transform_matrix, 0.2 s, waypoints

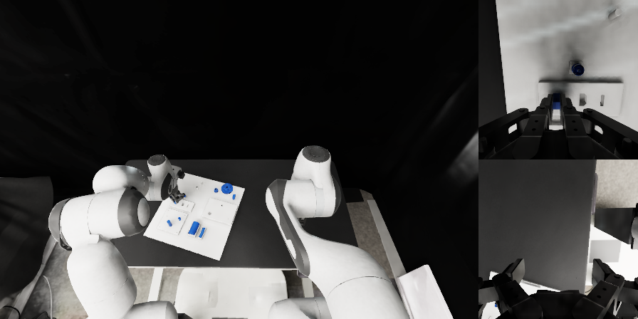R 334 -258 313, 0 0 -100, -100 3 0, 85. L 554 264 40, 0 0 -100, -33 -94 0, 9. Camera -62 -61 1132, 62 0 -79, -3 -100 -2
right matrix: -0.034 -0.999 0.005 0.334 -0.999 0.034 0.003 -0.258 -0.003 -0.004 -1.000 0.313; gripper: 0.085
left matrix: 0.942 -0.334 0.004 0.554 -0.334 -0.942 0.004 0.264 0.003 -0.005 -1.000 0.040; gripper: 0.009

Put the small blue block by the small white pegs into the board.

left matrix: 0.943 -0.334 0.004 0.554 -0.334 -0.943 0.005 0.264 0.002 -0.006 -1.000 0.037; gripper: 0.000
